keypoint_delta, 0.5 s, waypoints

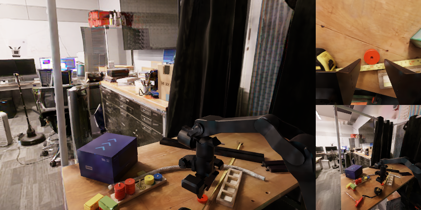R 147 471 576, 0 100 0, 65 0 76, 46. Camera 506, -1 27 96, 100 2 0

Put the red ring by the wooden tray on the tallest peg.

R500520499496500496501500504
